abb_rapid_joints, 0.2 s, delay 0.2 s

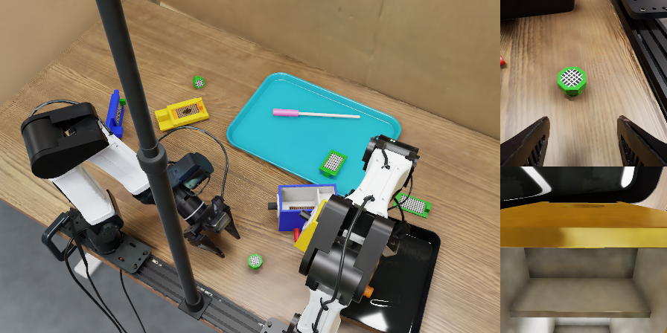R joints 2 93 71 -84 -14 86, 221 -205 142, -25 23 -94, -97 -10 24, 70. L joints -34 83 12 17 48 43, 126 10 52, -9 -85 -52, -100 10 2, 53. Camera -259 -285 1067, 48 29 -83, 51 -86 -1
T_ROB_R: MoveAbsJ [1.6,93.5,70.5,-83.6,-14.4,86.0], vmax, fine, tool0;
T_ROB_R: g_MoveTo 70.3;
T_ROB_L: MoveAbsJ [-34.2,82.8,12.4,17.1,48.2,43.2], vmax, fine, tool0;
T_ROB_L: g_MoveTo 52.8;

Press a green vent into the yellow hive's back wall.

T_ROB_R: g_MoveTo 28.6;
T_ROB_L: MoveAbsJ [-35.3,85.6,14.0,20.4,47.9,41.4], vmax, fine, tool0;
T_ROB_L: g_MoveTo 53.7;
